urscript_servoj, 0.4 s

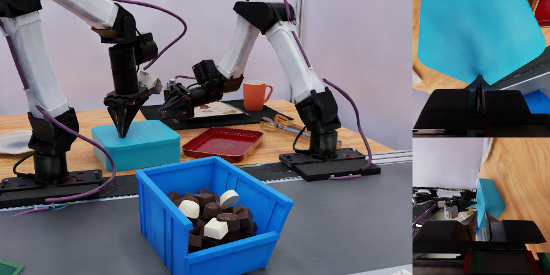R joints 26 125 63 31 -73 50, 290 28 85, -21 96 -16, 19 -12 -97, 22. L joints -49 76 49 -54 -2 -9, 133 149 78, 12 -10 -99, -64 -77 0, 0. Camera -860 203 354, 93 -24 -29, -25 -97 0
servoj([0.4609, 2.1742, 1.0947, 0.5354, -1.2823, 0.8806]) # right
rq_move(188) # right
servoj([-0.8598, 1.3249, 0.8498, -0.9399, -0.0370, -0.1624]) # left
rq_move(255) # left

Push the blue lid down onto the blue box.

servoj([0.4075, 2.2314, 1.2904, 0.2837, -1.3240, 0.7655]) # right
rq_move(189) # right
servoj([-0.8281, 1.3913, 0.9928, -1.0147, -0.0382, -0.1637]) # left
